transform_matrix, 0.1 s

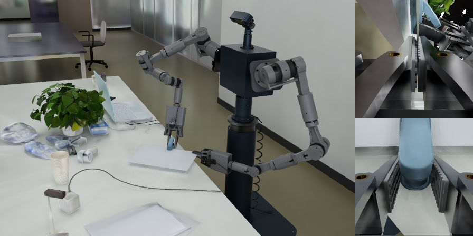R 338 -44 29, 23 28 -93, 78 -62 0, 27. L 256 73 16, 53 -85 0, 0 0 100, 1. Camera 940 1676 840, -32 -88 -34, -94 34 0
right matrix: 0.579 0.783 0.229 0.338 0.730 -0.623 0.282 -0.044 0.363 0.003 -0.932 0.029; gripper: 0.027
left matrix: 0.845 -0.001 0.534 0.256 0.534 0.000 -0.845 0.073 0.001 1.000 0.000 0.016; gripper: 0.001

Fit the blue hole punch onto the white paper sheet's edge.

right matrix: 0.581 0.781 0.229 0.338 0.728 -0.625 0.282 -0.044 0.363 0.002 -0.932 0.029; gripper: 0.042
left matrix: 0.845 0.000 0.534 0.256 0.534 -0.001 -0.845 0.074 0.000 1.000 -0.001 0.015; gripper: 0.030
